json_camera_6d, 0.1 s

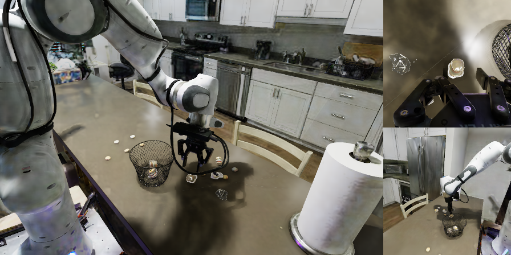R -1 152 813, -17 96 24, -90 -25 36, 55. Camera 590, 4 -88 -47
{"arm": {"position": [-0.001, 0.152, 0.813], "rotation": [-0.406, 0.153, -0.901, -0.898, -0.248, 0.363], "gripper": 0.055}}

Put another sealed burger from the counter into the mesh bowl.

{"arm": {"position": [0.007, 0.157, 0.821], "rotation": [-0.428, 0.148, -0.891, -0.889, -0.243, 0.387], "gripper": 0.056}}
